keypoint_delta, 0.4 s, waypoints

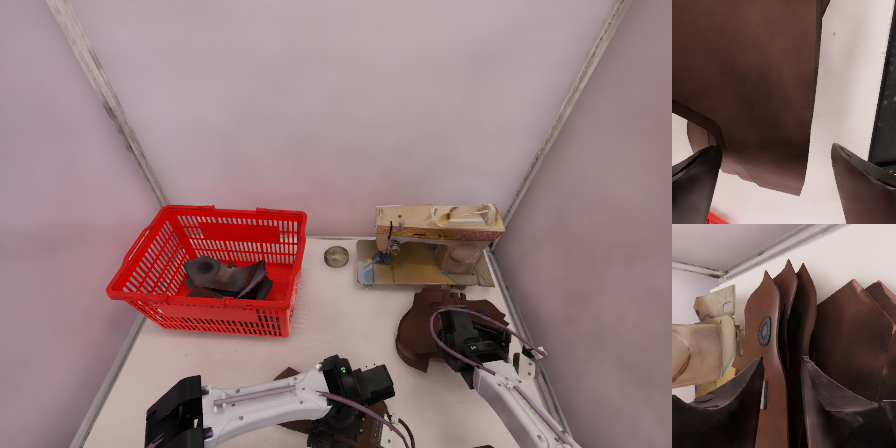R 368 744 358, 79 47 40, -7 71 -70, 25. L -22 799 182, 3 100 -3, -26 -2 -97, 78. Camera 878, 0 71 71, 100 0 0

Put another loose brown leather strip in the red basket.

R500501500501495503500501497 L501501501504500496508498505
